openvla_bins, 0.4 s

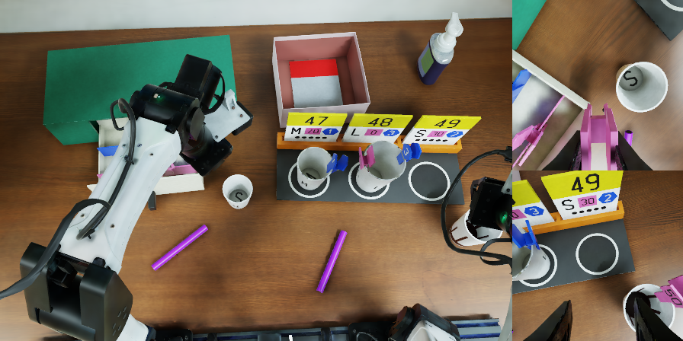R 378 32 696, 11 -30 95, 98 19 -6, 37. L -81 -28 782, 16 20 97, 69 67 -25, 17. Camera 897, 1 -36 -93

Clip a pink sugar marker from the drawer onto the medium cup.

128 128 128 128 128 128 99 167 127 130 132 125 89 28
